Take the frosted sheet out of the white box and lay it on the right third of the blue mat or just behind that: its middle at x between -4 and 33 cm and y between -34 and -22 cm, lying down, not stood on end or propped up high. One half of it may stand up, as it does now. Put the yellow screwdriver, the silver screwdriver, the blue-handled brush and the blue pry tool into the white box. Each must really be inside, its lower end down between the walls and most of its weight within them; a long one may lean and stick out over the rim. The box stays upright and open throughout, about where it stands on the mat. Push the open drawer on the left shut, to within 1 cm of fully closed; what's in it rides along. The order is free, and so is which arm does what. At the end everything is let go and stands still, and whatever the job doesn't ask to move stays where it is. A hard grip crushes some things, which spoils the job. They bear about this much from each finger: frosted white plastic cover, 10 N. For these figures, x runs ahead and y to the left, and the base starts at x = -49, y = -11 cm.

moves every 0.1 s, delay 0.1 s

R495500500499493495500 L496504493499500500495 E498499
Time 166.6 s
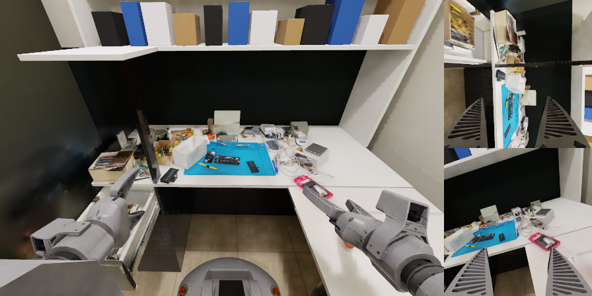C533 R573598344499536593595528490119e601551183 L442593344500534594502406534119e458561179 E500533

R489501500499487491495 L492508487498500500495
R484505498498484489489 L491512481497501500488e473473484
R484507497497484489492e507496503 L490514478496501500492e466467483
R485506497497483488493e503501503 L488517475495501500488
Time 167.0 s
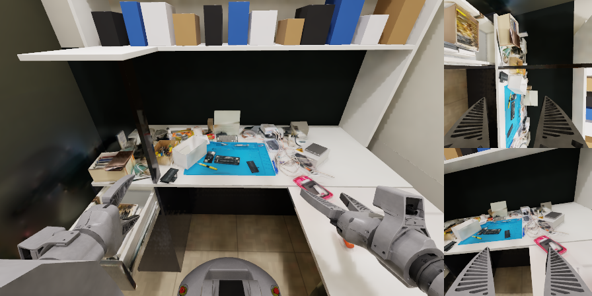C533 R569598344488537592598516507109e606548185 L438596339500536593502407536108e454555175 E500533

R488503498498484488495 L488517475496501500492
R487502499498484488491 L488517475496500500488
R485504499498484488494e509508511 L489517475496501499492e488470492
R485505498498484489491e506514512 L489516475496501499488e488471493
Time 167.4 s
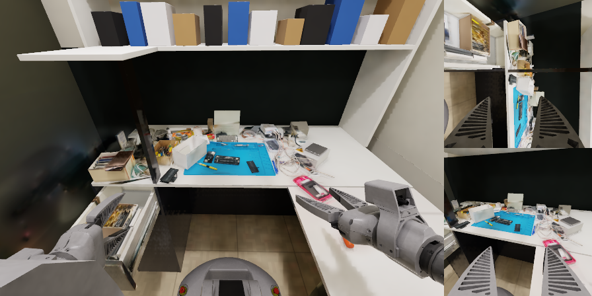C533 R563599344474543586596500529098e610547188 L433601330500541591502409541092e448543171 E500533

R489500501499484489495 L489517475495501500492
R488500501499484488492 L489516476496500500488
R486502500498484488495e518509524 L489515476496501500492
R485503499498484488491e516512527 L488516475496501499488
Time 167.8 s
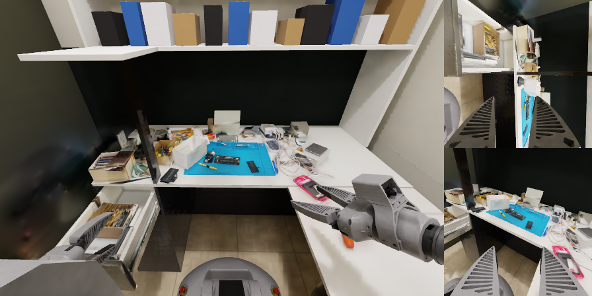C533 R557600343462550578586487550087e615550195 L428607321501545589503411545076e446534169 E500533

R488500502499484488494 L488516476496501499492e508489498
R487500501499483488491 L489517476496500500487e512494499
R487501501499483488494 L488516478496500500492
R487502501499484488492e519499537 L487517479496500500487
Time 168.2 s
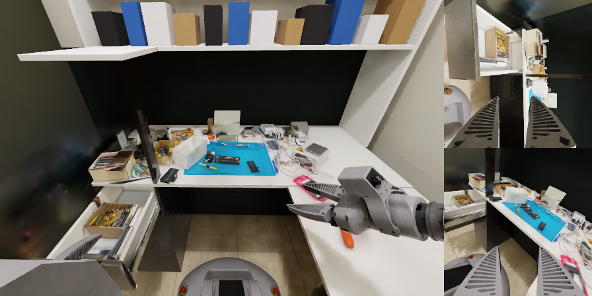C533 R552600342454558567569476568074e623551207 L422613312501550587503413550059e447529168 E500533

R487502501499484488495e518498539 L488518479496501499492e504501500
R488499502499484488491 L489519480496501499487e507506500
R488500501499483488494 L489520482497500499491
R487501501499483488492 L489520484497500499486
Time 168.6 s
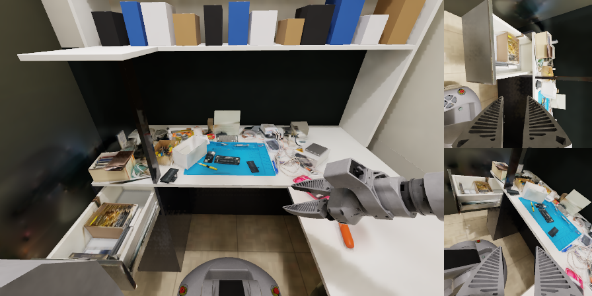C533 R547601342451567555547468582062e631549222 L417621304502555584503416555042e447529168 E500533

R487501501499483488495 L489521484497500500492
R487501501499483487491 L489522486497501500492e501514501
R488501502499484488494 L489523486497501500500e502517502
R487501502499484488491 L490524488497501500494
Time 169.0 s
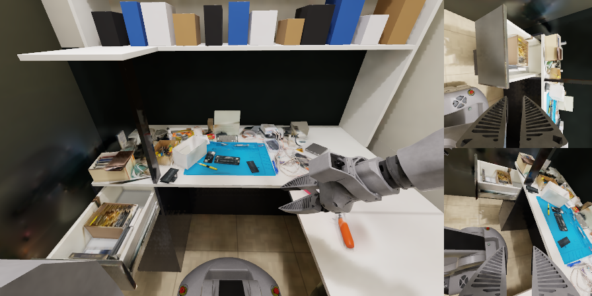C533 R541602341451578540518464592048e635542241 L412631297503559581503419559027e445532168 E500533

R487500502500483488495 L490525489497501500500
R486500501500483488492 L490526490497501500494
R486499501499483488494 L490526491497500500500e497519504
R486490510502481486491e494522574 L491527493497501500494e498521505
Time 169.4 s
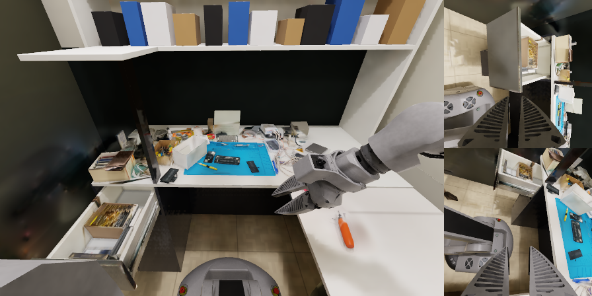C533 R537607337454585528498468595036e635540254 L408641293503563578503422562020e443537170 E500533

R484484516503477483495e484535590 L491527494497501500500
R479481517503472481491e475535604 L491528495497501500494
R468476516503467479494e468524618 L492528496
R461473515503462476491e466497629 L493528497498501500495
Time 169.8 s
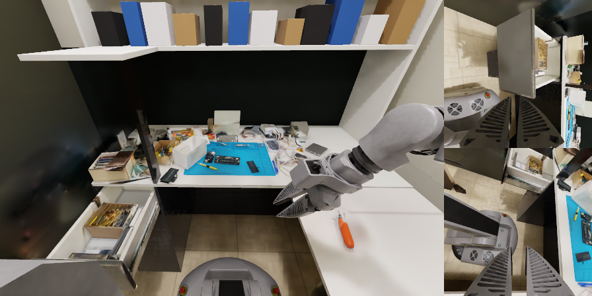C533 R539610337458588524491470595026e634547260 L404650290503565576503424565013e441544171 E500533

R457472514503458473495e464469637 L494529498497501500500
R459471513503454470492e460443640 L494528498497501500500
R464472511504453467495e457423638 L494527498497500500500
R476474511505457467500e462415622 L496517499
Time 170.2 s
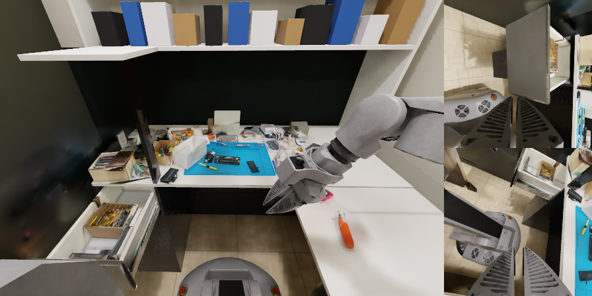C533 R531610338458589515475473593015e629553275 L401661289504568573504427568009e437549174 E500533

R486477510506458465500e461406612 L496515499
R498480510507462465500e461401598 L495516498499500500500
R507483512508466466500e464402582 L495515499
R515485515508472470500e468410564 L496512500499501500500
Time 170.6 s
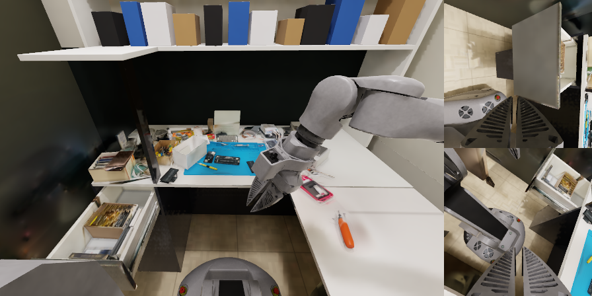C533 R520607336466594504449478583013e622545296 L400668288504569572503428569009e435553176 E500533

R517486518508478475488e472422547 L498510500499501500491
R512485520507485482488e477440531 L499508500499501500491e500507503
R499484518506492492500 L500507500e502506502
R495494504502495497500 L499506500
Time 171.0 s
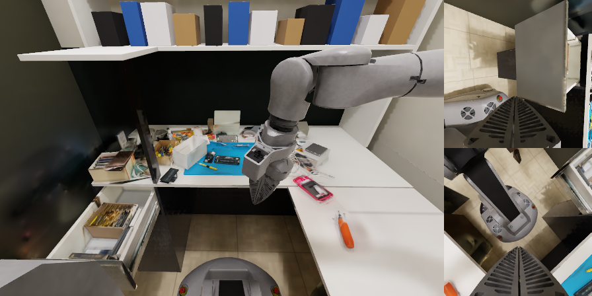C533 R524604341491599505426490566000e613523312 L398672288505570571504429570000e433555177 E500533

R497500499500495497500 L499506499
R498500500499495497500e491478506 L499505499499500500500
R497500501500495497500e491474506 L500505499
R496495504502497498500 L500504500
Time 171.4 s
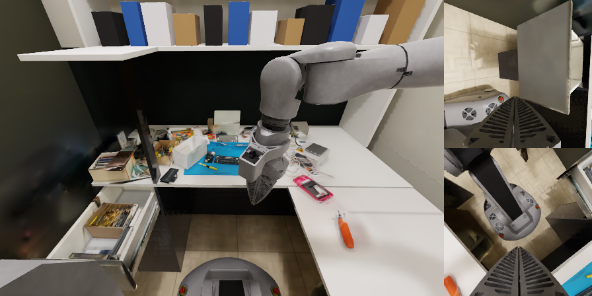C533 R523605340494600503422493562000e610519315 L398673287504571570504429571000e433556178 E500533

R498497501 L501502501
L501501501
hold
hold
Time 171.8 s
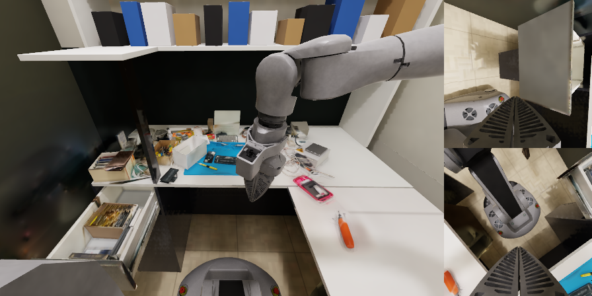C533 R523604341495600504420494560000e608515316 L398674287504571570504430571000e433557179 E500533

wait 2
B505500501
B510501501
B515501500
B518501500
B520502500
B521502500
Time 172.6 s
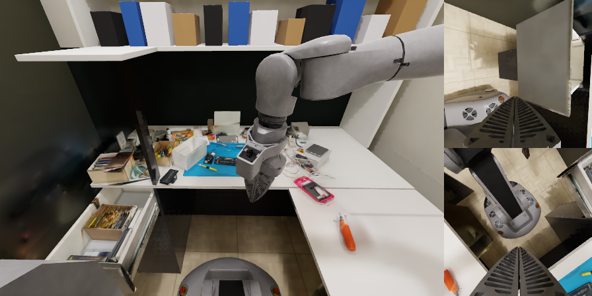C533 R522602336495600504421494561000e607513310 L397672282504571570504430571000e432555173 E500533

B521502500
B522503500
B522503500
B522503500
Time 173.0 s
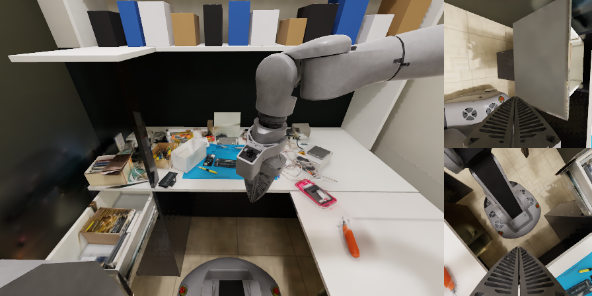C533 R523602338495600504421494561000e608513313 L398672286505571570504430571000e432555177 E500533

B522503500
B522503500
B522504500
B521504500
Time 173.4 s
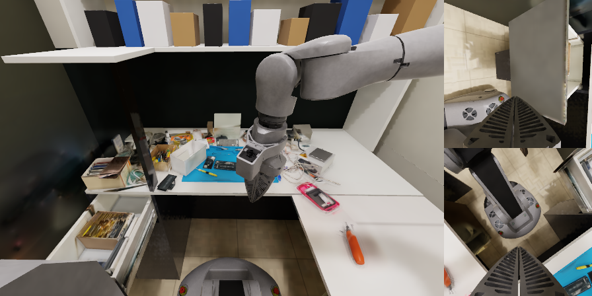C533 R527602340495600504421494561000e612513314 L401672288505571570505430571000e435555179 E500533

B521504500
B521504500
B522503500
B522503500
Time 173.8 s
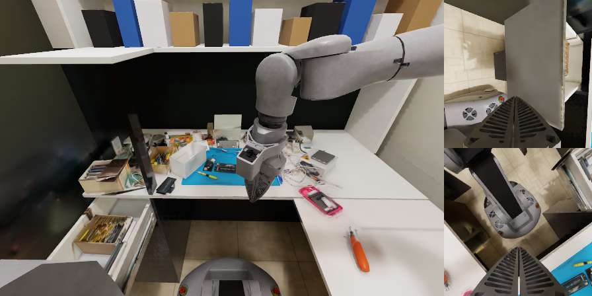C533 R522604334495600504421494560000e607515309 L397674281504571570504430571000e432557172 E500533

B522503500
B522503500
B522504500
B522504500
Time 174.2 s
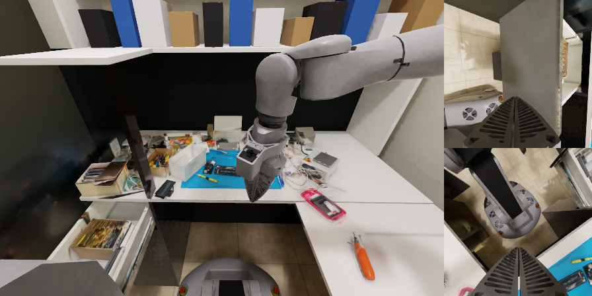C534 R522607335495600504420494560000e608517311 L397677282504571570504430571000e433559173 E500533

B522504500
B521503500
B521503500
B521503500
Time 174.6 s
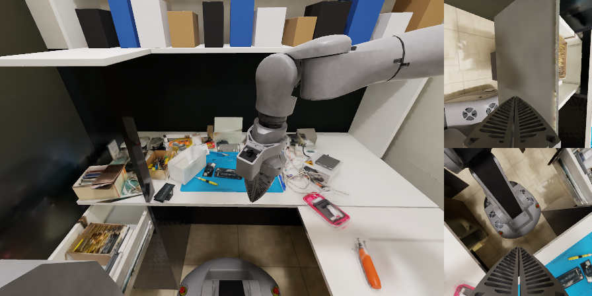C532 R522601338495600504421494561000e607512313 L396671286505571570505430571000e430554176 E500533

B521503500
B522504500
B522504500
B522504500
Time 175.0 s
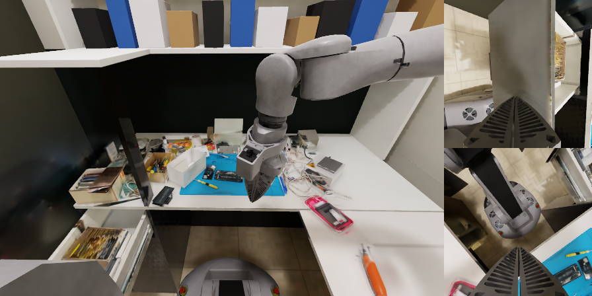C533 R524601342495600504421494561000e609512317 L398671290505571570504430571000e433554180 E500533

B522504500
B522503500
B522503500
B522503500
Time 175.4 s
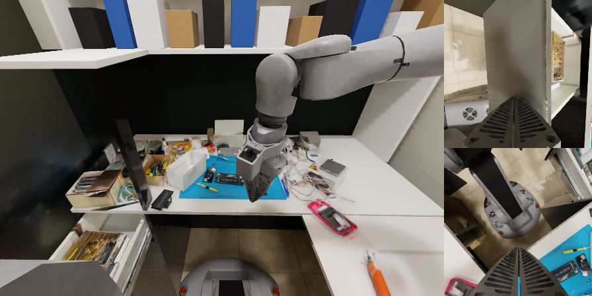C533 R520603338495600504420494560000e605513313 L395673284504571570504430571000e430555175 E500533

B522503500
B522504500
B522504500
B522504500
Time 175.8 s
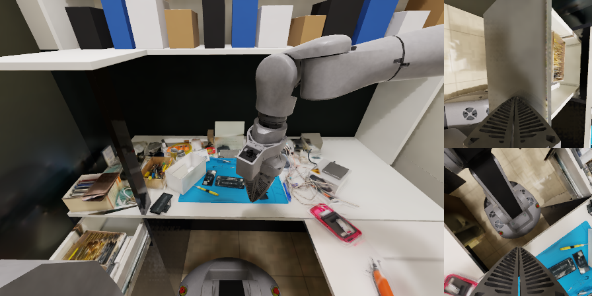C533 R522602336495600504420494560000e607512311 L397672282504571570504430571000e432554173 E500533

B522504500
B522503500
B521503500
B521503500
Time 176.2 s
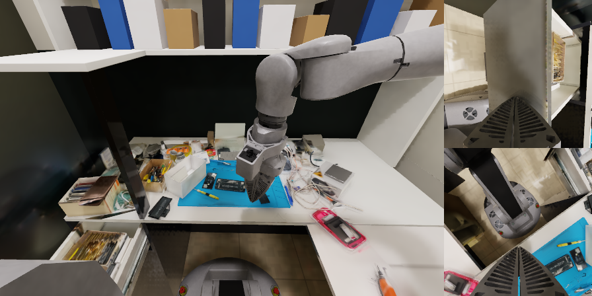C533 R522602334495600504421494561000e607513308 L397672282505571570505430571000e430555173 E500533

B521503500
B522504500
B522504500
B522504500
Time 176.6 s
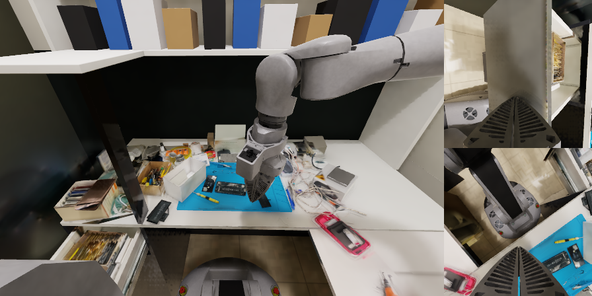C533 R521603338495600504421494561000e606514312 L396673286505571570505430571000e429556176 E500533

B522504500
B522503500
B522503500
B522503500
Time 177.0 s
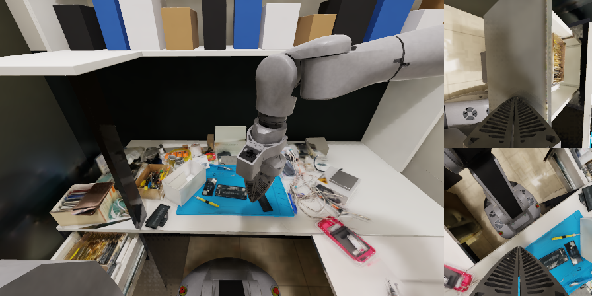C533 R520603336495600504422494562000e605514310 L394673285506571570505430571000e427556175 E500533

B522503500
B522504500
B522504500
B522504500
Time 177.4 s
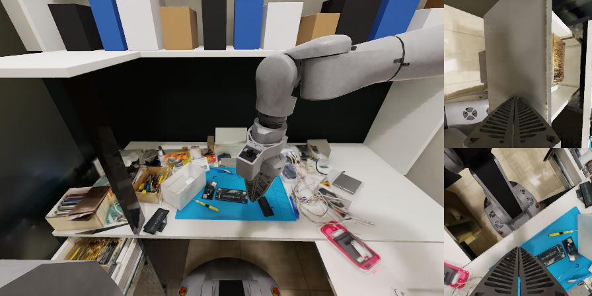C533 R522604337495600504421494560000e607515312 L397674284505571570504430571000e431557175 E500533

B522504500
B522503500
B522503500
B522503500
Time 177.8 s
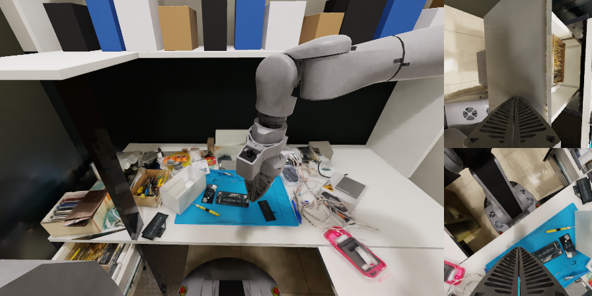C532 R521602338495600504421494561000e606513313 L396672286505571570505430571000e430555176 E500533

B522504500
B522504500
B522504500
B521504500
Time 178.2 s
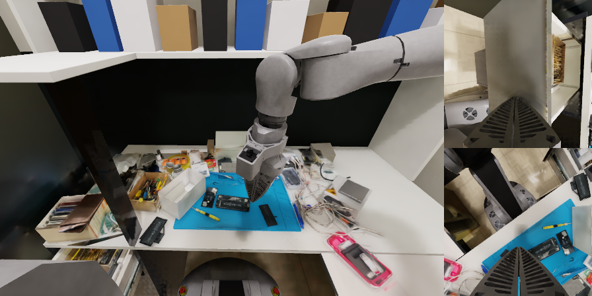C533 R521603336495600504421494561000e606514310 L395673284505571570505430571000e429556175 E500533

B521503500
B521503500
B522503500
B522503500
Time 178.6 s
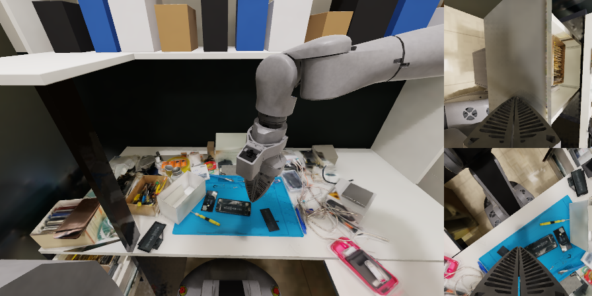C533 R522603339495600504420494560000e607513315 L397673285504571570504430571000e432555177 E500533

B522504500
B522504500
B522504500
B522504500
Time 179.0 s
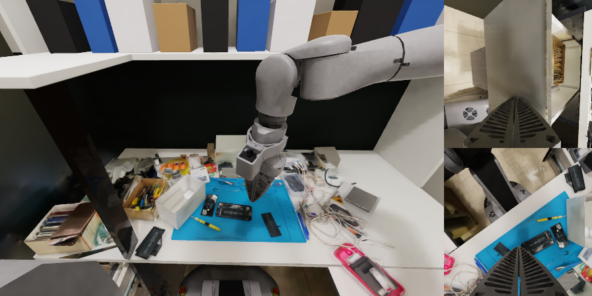C533 R520607339495600504421494561000e605518314 L395677287505571570504430571000e429560177 E500533

B522503500
B522503500
B522503500
B522504500
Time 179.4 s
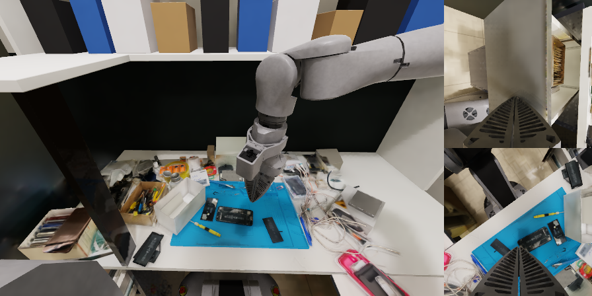C532 R523604339495600504421494561000e607514314 L397674287505571570505430571000e430556178 E500533

B522504500
B522504500
B522504500
B522503499
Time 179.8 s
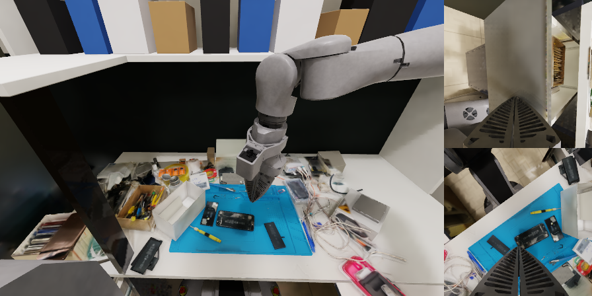C533 R521604337495600504421494561000e606515312 L396674285505571570505430571000e429557176 E500533

B522503499
B522503500
B522503500
B521504500
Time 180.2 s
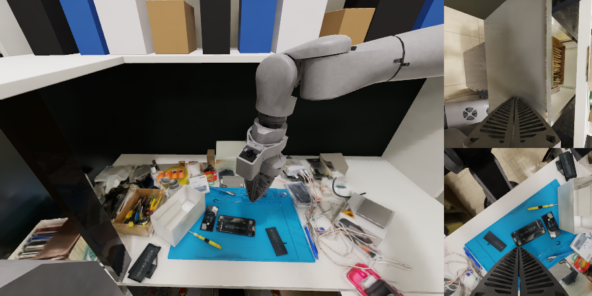C532 R522601337495600504421494560000e607512312 L397671284504571570504430571000e432554175 E500533

B516503500
B512503500
B507503500
hold
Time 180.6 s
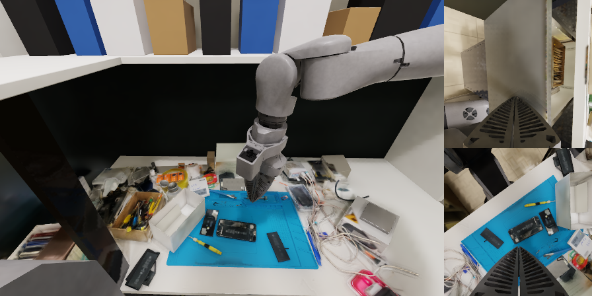C533 R520601339495600504421494561000e606511314 L395671286505571570504430571000e429553177 E500533

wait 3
L500500502
L500500504
L500500506
L501500507
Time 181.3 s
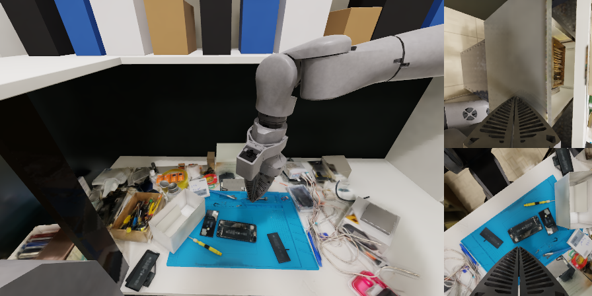C533 R522602337495600504421494561000e607513311 L396672285505571570505430571000e430555175 E500533

L501500505
L501499505
L501499506
L501500507
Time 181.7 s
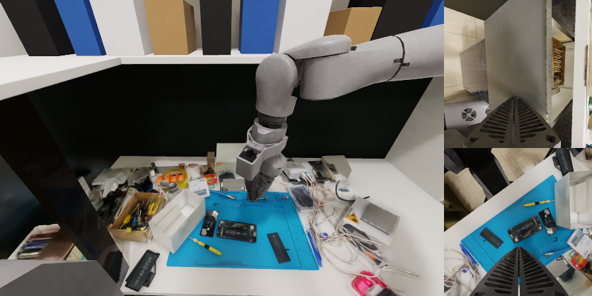C533 R522602337495600504421494561000e607513311 L396672287505571570505430571000e430556176 E500533

L501500507
L501499505
L501499505
L501499506
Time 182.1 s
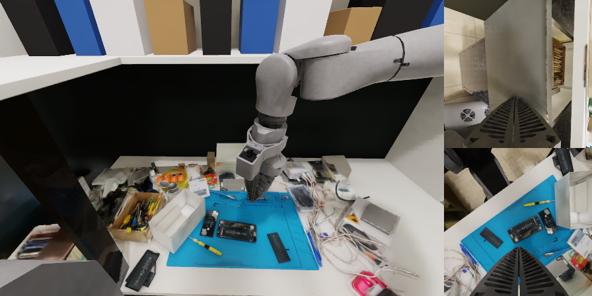C533 R522602337495600504421494561000e607513311 L396672288505571570505430571000e430557176 E500533

L501499507
L501499507
L501499506
L501499505
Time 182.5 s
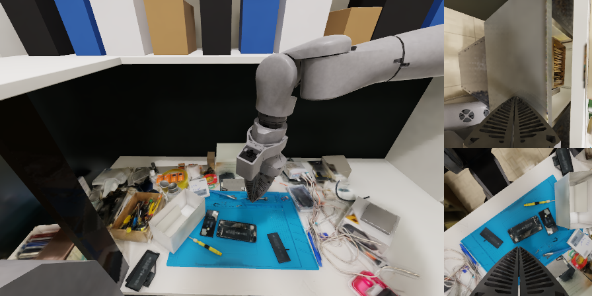C533 R522602337495600504421494561000e607513311 L396672290505571570505430571000e429558177 E500533

L501499505
L501499506
L501500506
L501500506
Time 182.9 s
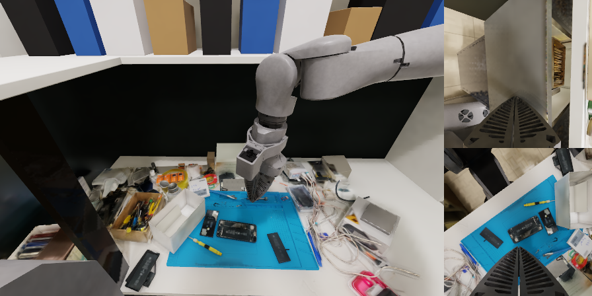C533 R522602337495600504421494561000e607513311 L396672292505571570505430571000e429558177 E500533

L501499505
L500500500
hold
hold
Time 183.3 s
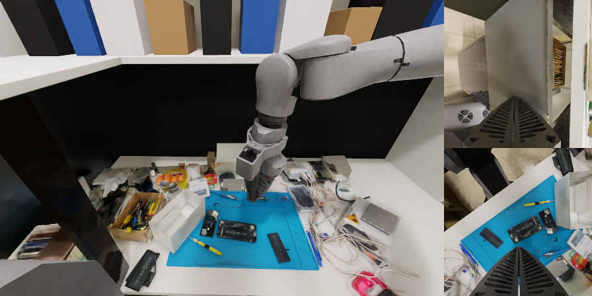C533 R522602337495600504421494561000e607513311 L396673292505571570505430571000e429559178 E500533

L501499499
L502499498
L502499499
L501488489
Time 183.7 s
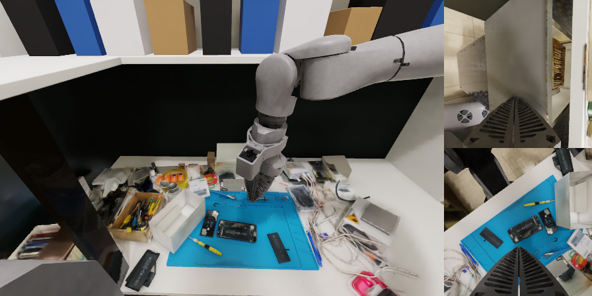C533 R522602337495600504421494561000e607513311 L396672292505571570505430571000e429557176 E500533

L501478479
L501469467
L502465462
L502479474
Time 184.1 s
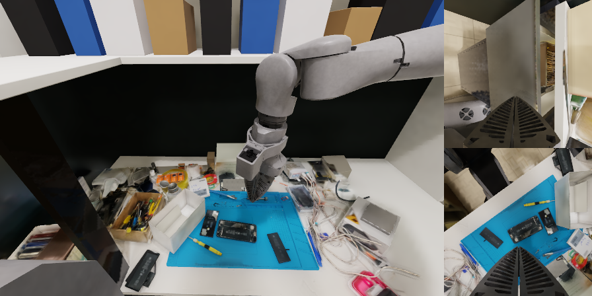C533 R522602337495600504421494561000e607513311 L395662285505570571505429570000e431551173 E500533

L503495487
L503500497
L503500498
L503500498
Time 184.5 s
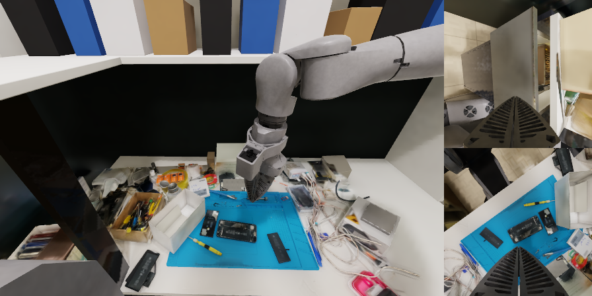C533 R522602337495600504421494561000e607513311 L395659280505571570505430571000e433545170 E500533

L503500499
L502500499
hold
R496501502e497500502
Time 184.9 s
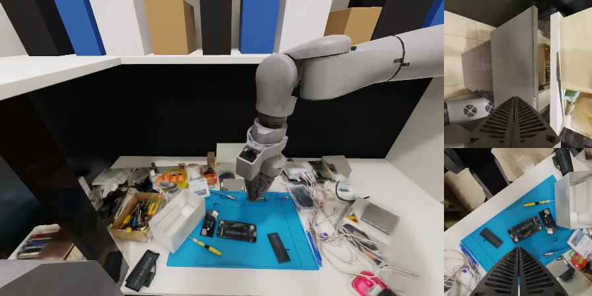C533 R522602337495600504421494561000e606513311 L396659280505571570505430571000e433545170 E500533

R487504505499499500500e488498508
R473507509498498501500e475496516
R460511511498497500500e462494522
R448513513499497500500e449492525
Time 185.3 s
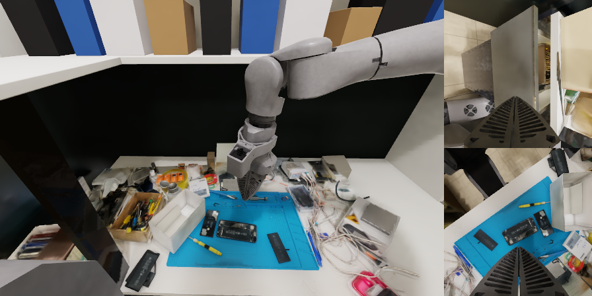C533 R515604340495600503421494561000e600512315 L396659280505571570505430571000e433545170 E500533

R439516513499496500500e440492523
R433516512500495501500e434494519
R429516509502495501500e431496513
R429516505503496501500e431497507
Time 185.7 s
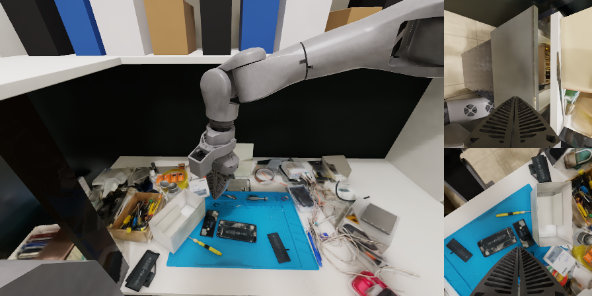C533 R488611346493600502419493558000e574509323 L396659280505571570505430571000e433545170 E500533

R432514500503496501500e436499501
R440511498503496502500e446501497
R453508496502497502500e459501495
R472505496e475501496
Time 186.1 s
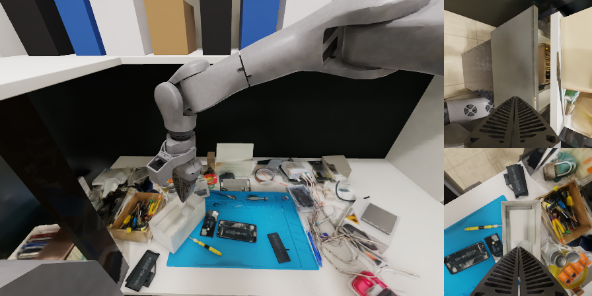C533 R467615347491599506417489555000e555509325 L396659280505571570505430571000e433545170 E500533

R487502498e489500498
R496501498
hold
hold
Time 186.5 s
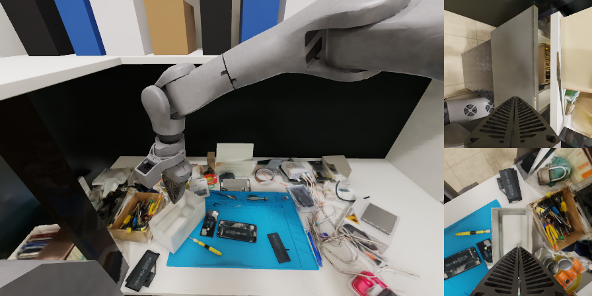C533 R462616347491599506417489554000e549510324 L396659280505571570505430571000e433545170 E500533

hold
R500516501
R501530502
R501528501
R499528500
R498530501
